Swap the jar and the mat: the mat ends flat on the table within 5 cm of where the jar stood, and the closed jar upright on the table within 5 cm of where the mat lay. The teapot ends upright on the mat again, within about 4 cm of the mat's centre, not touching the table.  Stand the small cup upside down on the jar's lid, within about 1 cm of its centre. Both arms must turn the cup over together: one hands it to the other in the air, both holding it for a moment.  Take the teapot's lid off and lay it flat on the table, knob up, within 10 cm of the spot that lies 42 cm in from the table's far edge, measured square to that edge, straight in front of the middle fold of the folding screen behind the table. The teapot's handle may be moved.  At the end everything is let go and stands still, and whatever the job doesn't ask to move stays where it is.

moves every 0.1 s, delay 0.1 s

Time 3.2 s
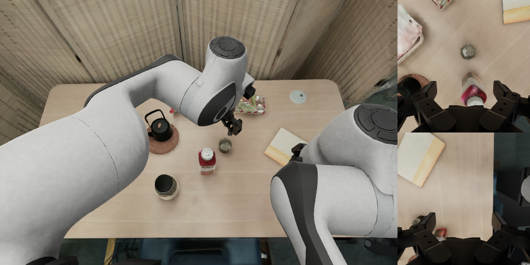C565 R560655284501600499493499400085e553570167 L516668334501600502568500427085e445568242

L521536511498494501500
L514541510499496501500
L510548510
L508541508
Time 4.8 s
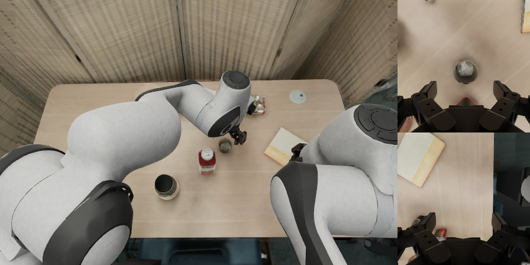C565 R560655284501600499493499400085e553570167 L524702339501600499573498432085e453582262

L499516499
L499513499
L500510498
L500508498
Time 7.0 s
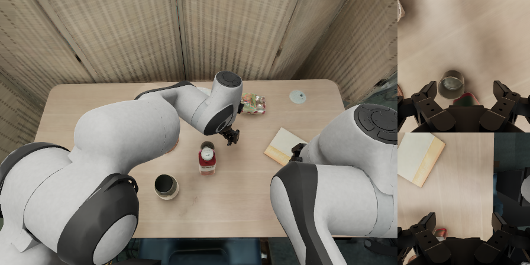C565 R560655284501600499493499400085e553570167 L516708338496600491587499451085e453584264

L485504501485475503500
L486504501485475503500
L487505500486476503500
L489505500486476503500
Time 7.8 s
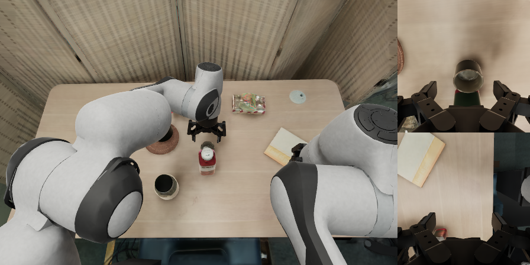C565 R560655284501600499493499400085e553570167 L504713338497595469600502495085e452590270

L506519491496498498500
L506513493498498497500
L506511494498498497500
L506509493498499497500
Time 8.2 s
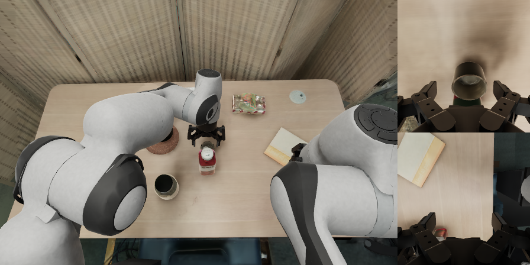C565 R560655284501600499493499400085e553570167 L504719336497594467600502496085e453593272

L505508493498499498500
L505508493
L505509493
L505509494
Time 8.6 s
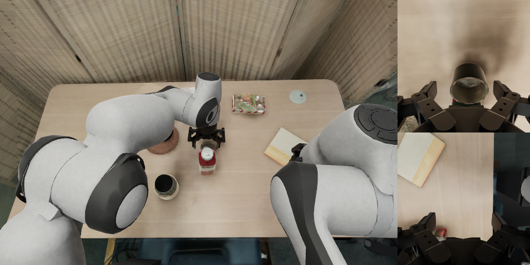C565 R560655284501600499493499400085e553570167 L504722335497594467600502496085e453594273

L505507495
L504504496
L504502497
L504500497
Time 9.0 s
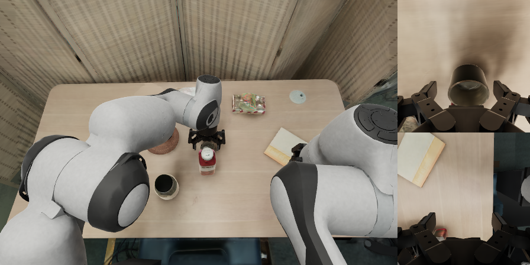C565 R560655284501600499493499400085e553570167 L505724334497594466600502496085e453594273

L504499497
L504499497
L504499497
L503500498
hold
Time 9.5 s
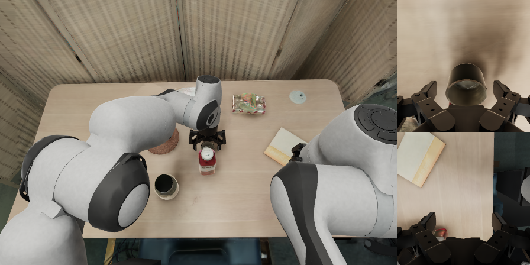C565 R560655284501600499493499400085e553570167 L505724333498594466600501498085e454594273

hold
hold
hold
L499500500500501499460
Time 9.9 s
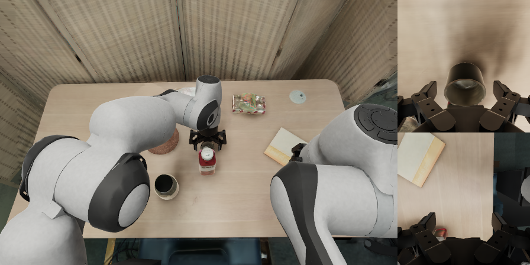C565 R560655284501600499493499400085e553570167 L506724333499594465600501498085e454594273

L499500500500501499460
L499500500500501499460
L499499500500501500460
L500499500500500500460
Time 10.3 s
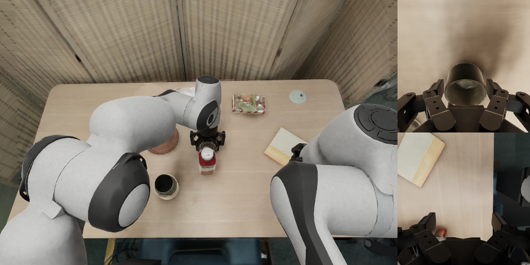C565 R560655284501600499493499400085e553570167 L506724333499594465600500497060e454594273

L500499500500500500460
L500499500500500500460
L500499500500500500460
L500499500500500500460
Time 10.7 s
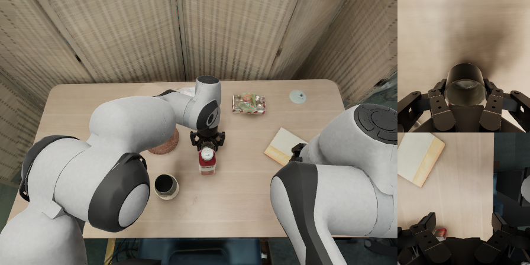C565 R560655284501600499493499400085e553570167 L506724333499594465600500497053e454594273

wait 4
L500486505
L500473510
L501459514
L500449517
L499446518
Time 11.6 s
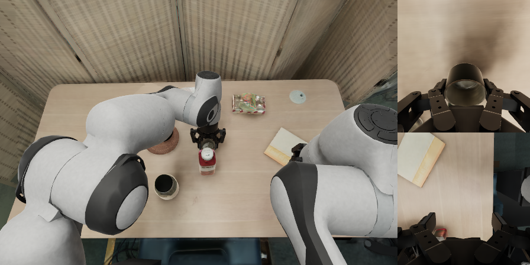C565 R560655284501600499493499400085e553570167 L506719336499594466600500497053e453593272

L498457514
R497500502501499502500 L498459511
R495500504502498504500 L498459509498501499490
R492500505503497506500 L498455510
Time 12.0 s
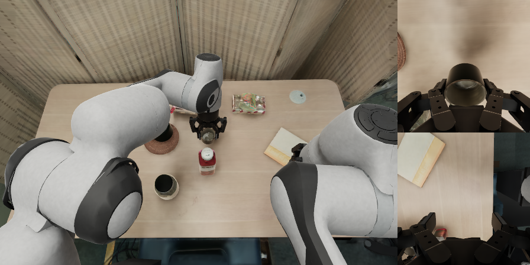C565 R560655284500600499493499400085e553570167 L506705340500594467600499497053e452589269

R493500505503497506500 L498464508
R485501510505495511500 L497462505502503493490
R478502515508492516500 L497460502504506486490
R472503519510490521500 L496455498507508480490
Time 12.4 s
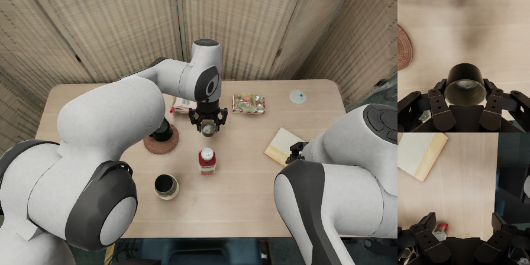C565 R558654286494600502496502400085e555570167 L507694343503595468600495495053e450586267

R470505520510489523500 L493452494508508477490
R470506521510489523500 L491450489509508477490
R469507522510489523500 L490451485510509477490
R469507522511489523500 L490455482510509477490
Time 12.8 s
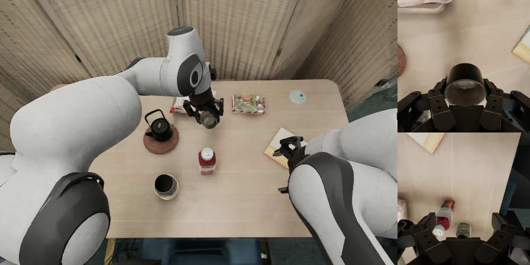C565 R549653291471595510505512401085e561569168 L507681345524594475595472486053e444578259

R469507522511489523500 L489458480511509478490
R470507522511489523500 L488465478511509478490
R470507523511489523500 L487471476511509478490
R471507523511489522500 L487479476511509478490
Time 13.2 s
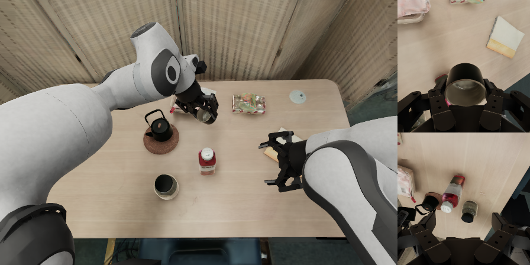C565 R540653297447584515511524404085e569568173 L505667342546587482583451473053e439570248

R471507523511489522500 L487484477511509478490
R472506524511489521500 L487488478511509478490
R473504526511489521500 L488490478511509478490
R473503528511489521500 L487490476510510477490
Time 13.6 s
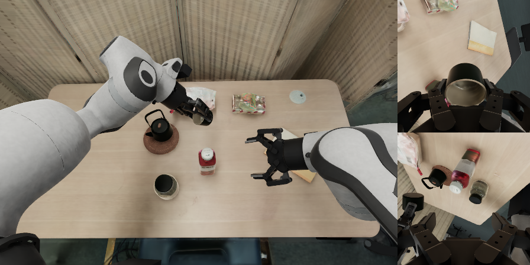C565 R532654301429569516514535408085e575567181 L503662338562577486568438462053e436566240

R473503528510489521500 L487489474509510477490
R473503528510488521500 L486489473509511477490
R474504528511488521500 L486489473510510476490
R474505529511488520500 L487488473510510476490
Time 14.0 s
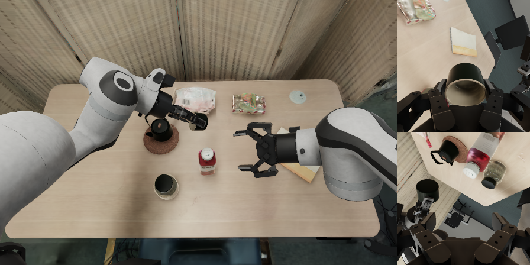C565 R522653307412545513513550414085e577564196 L499660332579560487545428447053e434565236

R475507529511489520500 L487488473509510475490
R475509530511489519500 L487488474509511475490
R474511531512489519500 L487488475509511475490
R474514530512489517500 L490490480508509479490
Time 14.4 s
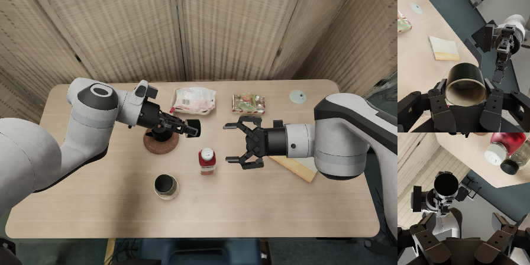C565 R514651312402520507507561421085e567563216 L494657325590540484522427435053e432564235

R474516528512489517500 L492493484506508481490
R472517523508491511500 L497495490503505487490
R470516518505494507500 L500497494501504492490
R470512513503496503500 L502497496500503495490
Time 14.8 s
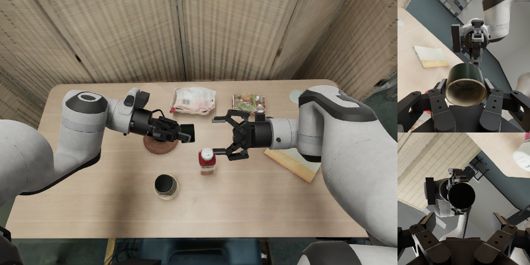C565 R505653318400503499503569427085e550567236 L492656320594528482507430429053e430565237

R473504508503498502500 L502497497499502497490
R477500505 L502496497499502497490
R484499504 L502497497498502497490
R486501504 L501498498499502498490
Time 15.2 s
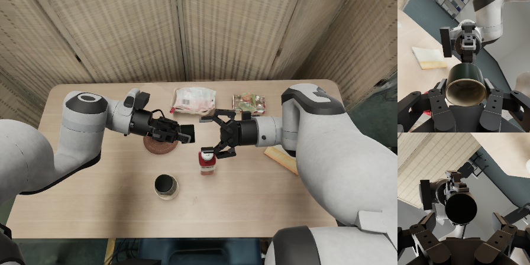C565 R497654319400501496504570428085e544570240 L492656320595526481505430429053e429565238

R488502504
R487502504
R487502503 L500500502
R487502503 L500499502
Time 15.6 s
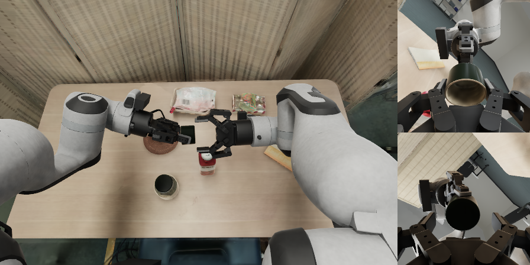C565 R494654319400500495504570428085e544570240 L492655319595524480503430429053e429565238

R487501503 L500499502
R489501503
R492500502
R494500502
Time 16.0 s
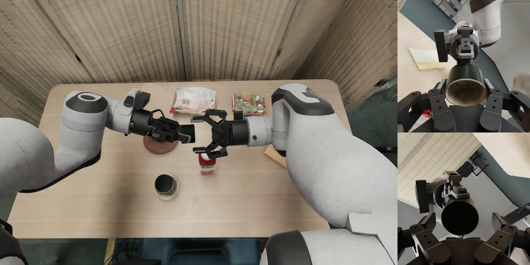C565 R491655319400500495504570429085e543570240 L492655320595524480503430429053e429565239

R496500503
R497499503
R497499503
R497499502
R497500501
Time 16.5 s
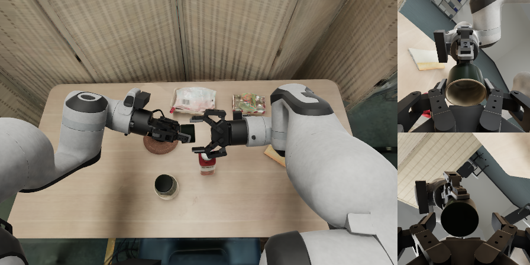C565 R490655320400501495504570429085e543570240 L492655320595524480503430429053e429565239

R498500500
hold
hold
hold
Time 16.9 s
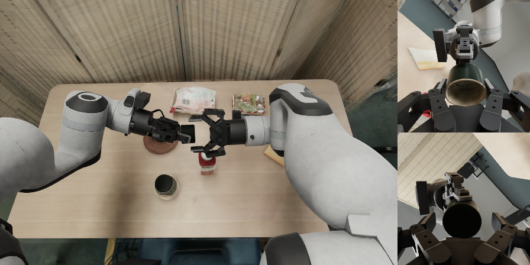C565 R490655320400501496503571429085e543570240 L492655320595524479503430429053e429565239

hold
R500500499499500500460
R500500499499500500460
R500500499499500500460
R500500500500500500460
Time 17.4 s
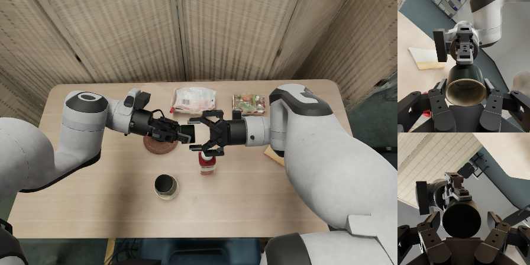C565 R490655320400501496503571429067e543570239 L492655319595524479503430429053e429565239

R500500500500500500460
R500501499499499500460
R500501499499499500460
R500501499499499500460
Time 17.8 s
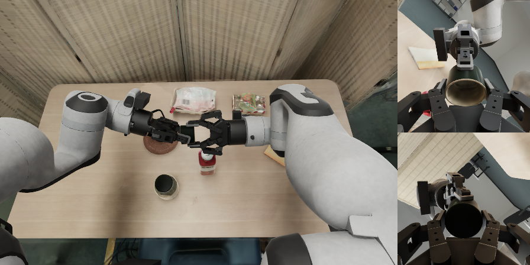C565 R490655320400500497503571429052e543570239 L492655319595525479503430429053e429565239

R500501499499499500460
hold
hold
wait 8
L501499501500499499532
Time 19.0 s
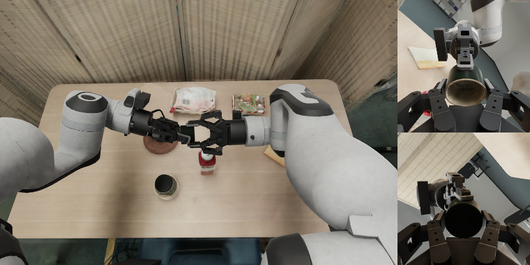C565 R490655320400500497503570429052e543570239 L492655319595525479503429429053e429565239

L501499501500499499532
L488496504500499499532
L474495505500500500525
R502498503 L459495506500500502516
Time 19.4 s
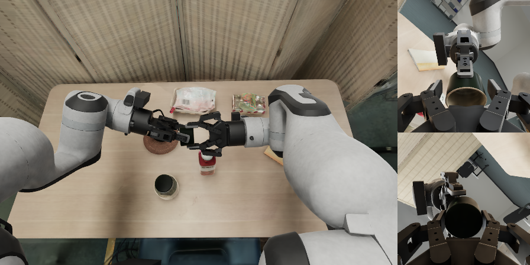C565 R489655319400500495504569428052e542570240 L492654320595523480503429429073e429565239

R503496503 L449496506501501505508
R503496503 L447498505501502506500
R501498501503500498490 L447504501502502512500
R498500498504499495490 L449510497502502517500
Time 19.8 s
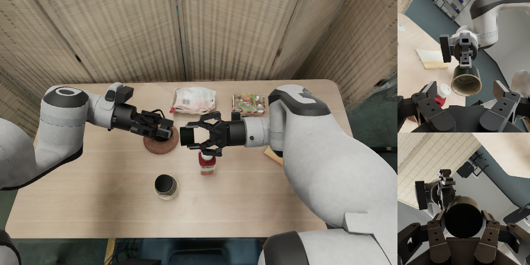C565 R489655319400501495504569428052e542570240 L479652323595526482505431428085e426565238

R497501496504498494490 L458511494502502517500
R494504492506496490490 L458512494503502520500
R490507488508495486490 L455514494504501522500
R489506488509495486490 L460514495504501520500
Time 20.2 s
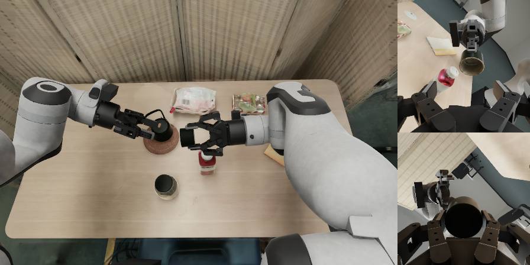C565 R489656319400505493508570429052e543570239 L468654323591538481512433426085e425565236

R487506487510494485490 L456514495505500521500
R488506485511494484490 L452515495505500522500
R490506487510495485490 L457514494504500520500
R489506486510494485490 L454514494504500521500
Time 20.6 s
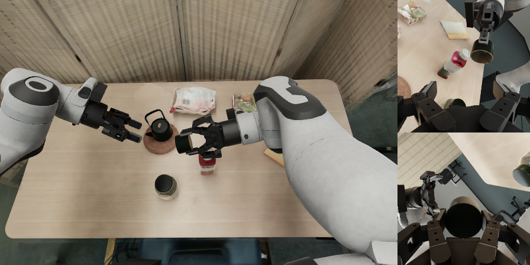C565 R486660315404523486526573437052e545567234 L455657323580557482525441423085e426563232

R488507484510494484490 L452515494505500522500
R489507485508495486490 L457514494504500520500
R488507483508495485490 L455514493505500520500
R488508481508495484490 L452516492505500522500
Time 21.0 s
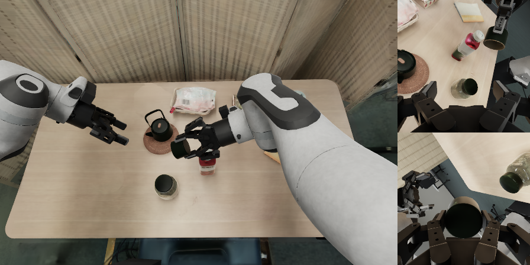C565 R484662312410539481542574447052e548565229 L443660323569571485534450421085e427563228

R490507482507496486490 L457515491504500519500
R489507481508495486490 L455515489505500520500
R489508481508495485490 L452516489505500522500
R491507483507496486490 L457514489505500520500
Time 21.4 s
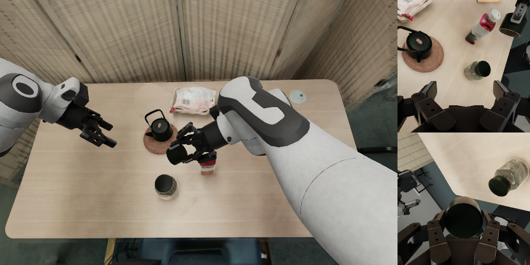C565 R481665308418554479557570457052e550564225 L431663323554583488542460419085e428562225

R490507482508495485490 L455514489505500520500
R489508481509495484490 L452514489505500521500
R491507483508496486490 L456513489504500519500
R489507481508495486490 L455513489505500520500
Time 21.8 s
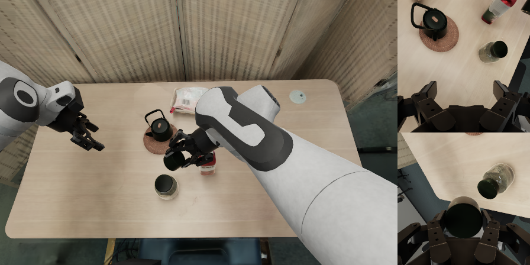C565 R479668305428566478569563465052e552563222 L420666322540591491548471417085e429561223

R490508481509494485490 L452514490505500522500
R492507483508496487490 L459512490505500519500
R490508482509495485490 L460512489505500521500
R489509481510494483490 L459513489506501523500
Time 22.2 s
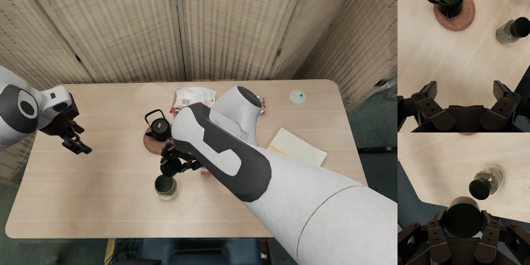C565 R477671301441578478580554475052e553562219 L408670322523597495552483416085e429561220

R487510479512493480490 L461517489505501520500
R485511478512492480490 L464519489504501515500
R484511478513492480490 L475516490502501509500
R485511479513491480490 L484511491501501506500
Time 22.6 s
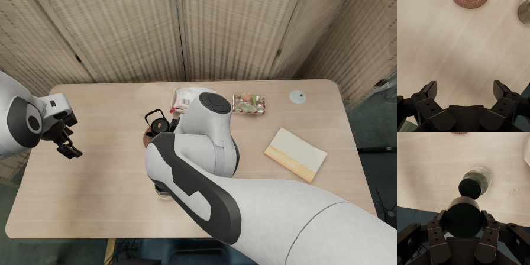C565 R473675295463591482593536489052e551562217 L396674321505600499554497416085e430561219

R487512482513491480490 L491507493501501505500
R487513485513491480490 L494505495501502504500
R487515489513492481490 L495504495500502504500
R486518492513492481490 L496504495500501503500
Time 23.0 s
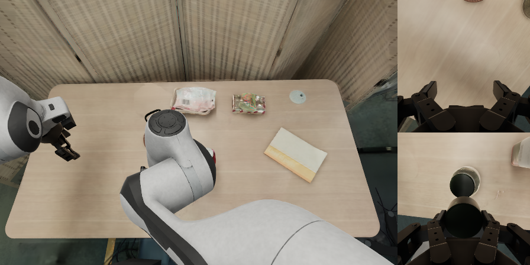C565 R471678290487599491599514503052e549562216 L394675320503600500554499416085e430561219

R486519498509494488490 L497503495
R486518502506497494490 L498502496
R488516506504499498490 L499500497
R490513508503500500490 L499498498
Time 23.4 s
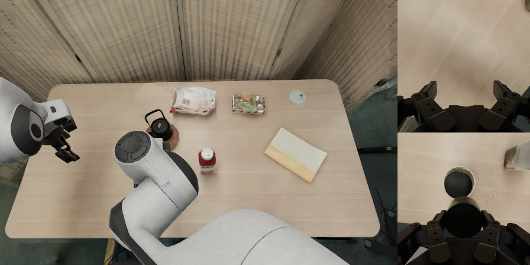C565 R470683287501600498600499510052e544562217 L393676319500600500554499416085e430561218

R489511507503500501490 L500498499
R489509506503500502490
R489509505503500502490
R490508505502500502490
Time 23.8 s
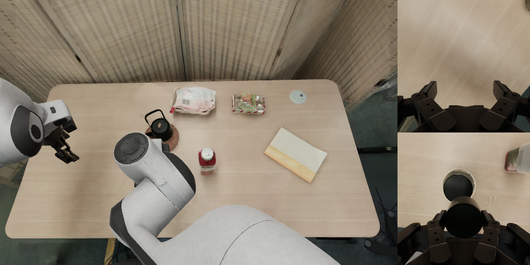C565 R469687288502600498599498510052e541563218 L393676319500600500554500416085e430561218

R490506504502500502490
R490504503502500502490
R490502503502500503490
R490501502502500503490
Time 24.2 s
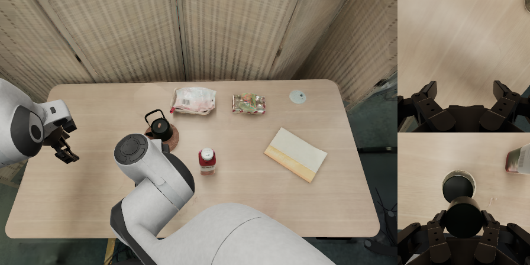C565 R469688289503600498599498510052e540564219 L393676319500600500554500416085e430561218

R490500502502500503490
R491500502502500503490
R492501501
R494501499
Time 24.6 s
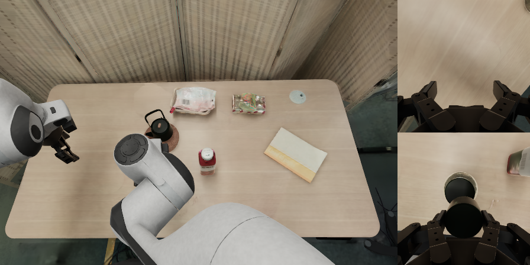C565 R468688290501600500599499510052e539564219 L393676319500600500554500416085e430561218

R496501498
R497501497
R498500498
hold
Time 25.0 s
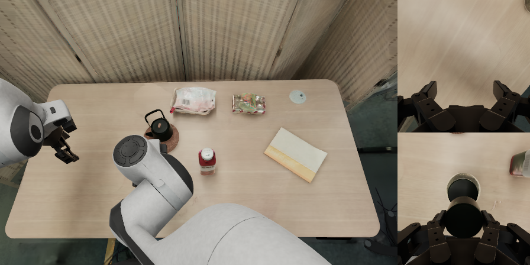C565 R467688290500600501599500510052e539564219 L393676319500600500554500416085e430561218

hold
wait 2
R500506507
R499511513
R499512515
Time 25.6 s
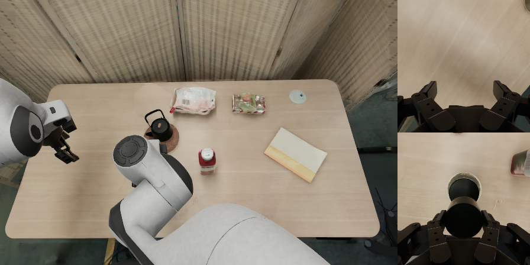C565 R466688290500600500600500510052e539564219 L393676318500600500554500416085e430561218

R499514517
R500514517
R500512515
R501511512
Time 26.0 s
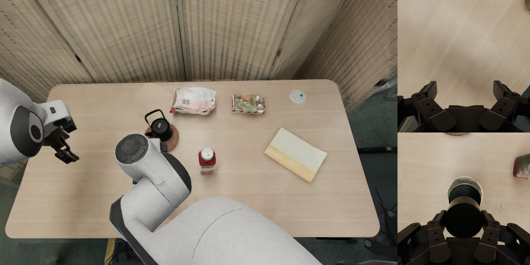C565 R465693292500600500600500508052e535565222 L393676318500600500554500416085e430561218

R501510509
R501508507
R501508506
R501508506
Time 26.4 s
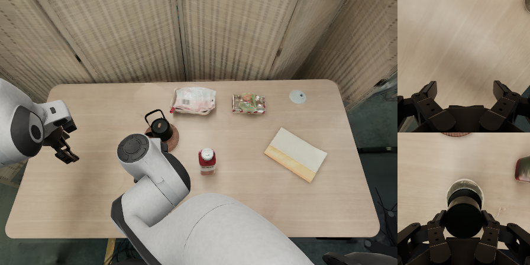C565 R465696294500600500600500508052e533566224 L393676318500600500554500416085e430561218

R501508505
R501506505
R502504505
R501502505
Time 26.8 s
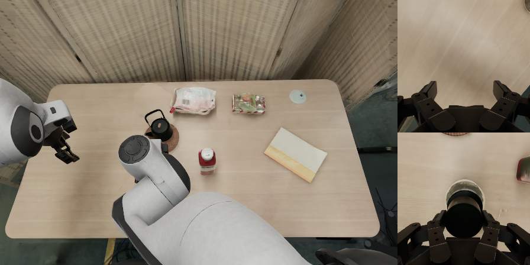C565 R465698294500600500600500508052e531567224 L393676318500600500554500416085e430561218

R502502504
R502502504
R502502504
R501502504
R501502503
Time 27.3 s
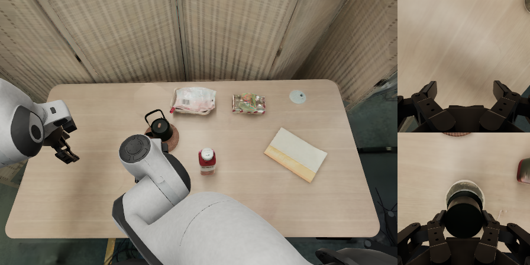C565 R465698294500600500600500509052e531567224 L393676318500600500554500416085e430561218

R501502502
hold
hold
hold
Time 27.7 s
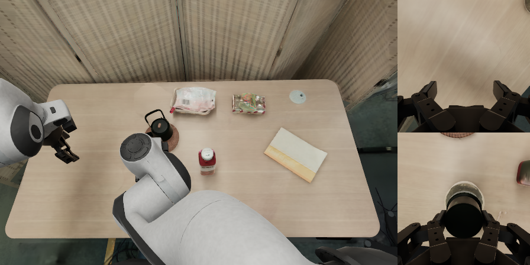C565 R465698295500600500599500510052e531567225 L393676319500600500554500416085e430561218

R500502500500500499530
R500502500500500499530
R500502500500500499530
R500500500500500500522
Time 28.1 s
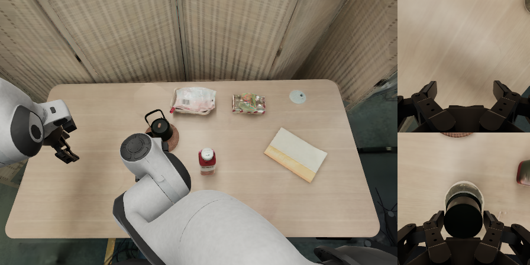C565 R466699295500600500599500510064e531567225 L393676319500600500554500416085e430561218

R499503501500500500513
R499506501
R499509500
R499508500
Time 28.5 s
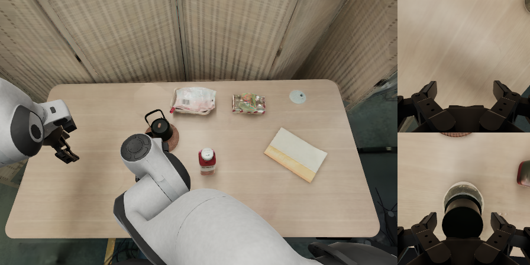C565 R466700296501600500599499510082e530568226 L393676319500600500554500416085e430561218

R499507499
R498506499
R498506499
R498507499
